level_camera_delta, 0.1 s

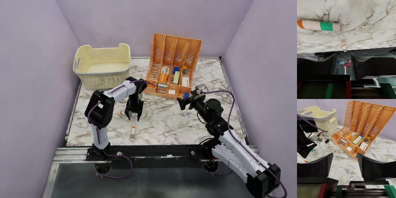R 205 722 445, -46 11 88, 88 -2 47, 85. L -89 867 371, 0 96 -26, 100 -2 -9, 49. Camera 944, 0 86 50, 100 0 0

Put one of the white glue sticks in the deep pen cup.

R500493501501500502501 L495504491490495504499
